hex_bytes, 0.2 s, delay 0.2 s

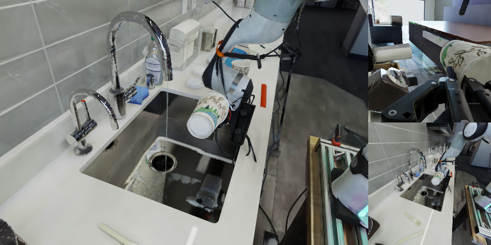R 83 375 492, -36 -35 -86, 14 -94 32, 7. Camera 708, 4 60 80, 100 -7 0

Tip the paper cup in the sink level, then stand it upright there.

7F57D57F39777E9806EC3
